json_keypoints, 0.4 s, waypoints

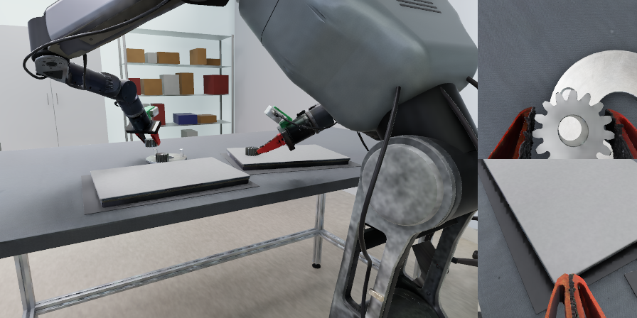R 154 10 88, 44 75 -49, 86 -51 0, 0. L 565 192 60, 46 -44 -77, -69 -73 0, 42. Camera -509 451 254, 85 -48 -23, -49 -87 0
{"right": {"points": [100.5, -80.4, 146.4, 144.9, 14.9, 87.7, 162.1, 4.7, 87.7]}, "left": {"points": [510.0, 243.8, 153.3, 543.9, 169.1, 60.5, 586.4, 214.0, 60.5]}}

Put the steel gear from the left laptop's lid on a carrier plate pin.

{"right": {"points": [100.5, -80.5, 146.3, 144.9, 14.8, 87.6, 162.1, 4.7, 87.6]}, "left": {"points": [517.5, 236.1, 153.1, 556.3, 166.5, 60.3, 589.2, 201.3, 60.3]}}
